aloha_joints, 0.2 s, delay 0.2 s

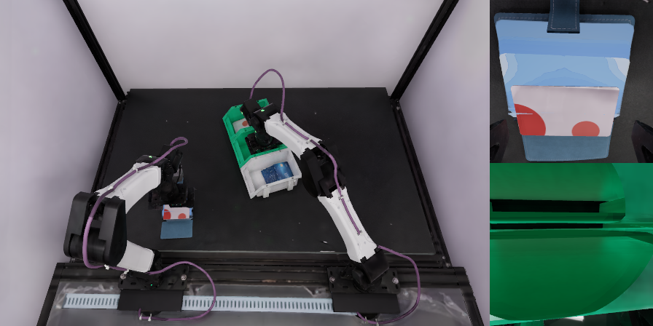R joints 34 149 133 -64 10 13, 466 -28 25, 25 -6 -97, 33 -93 14, 71. L joints -10 83 46 -52 0 -14, 215 262 54, 0 -1 -100, 7 -100 1, 86. Camera -170 11 970, 51 3 -86, 2 -100 -2
[-0.176, 1.453, 0.798, -0.915, 0.001, -0.251, 0.99, 0.595, 2.598, 2.322, -1.111, 0.180, 0.221, 0.82]

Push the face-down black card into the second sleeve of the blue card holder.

[-0.155, 1.503, 0.842, -0.923, -0.008, -0.037, 1.00, 0.595, 2.598, 2.322, -1.111, 0.180, 0.221, 0.82]
